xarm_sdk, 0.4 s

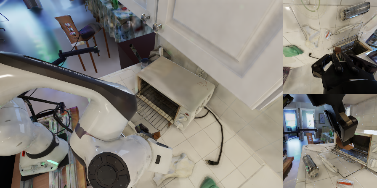R 443 -200 206, 43 35 -83, -15 94 31, 22. Camera 327 -380 755, 23 57 -79, 93 -37 0
arm.set_servo_cartesian([443.0, -200.3, 205.7, 159.4, 27.2, 179.3])
arm.set_gripper_position(211)

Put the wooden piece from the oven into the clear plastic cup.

arm.set_servo_cartesian([386.3, -230.0, 209.6, 167.6, 13.3, 184.1])
arm.set_gripper_position(2)
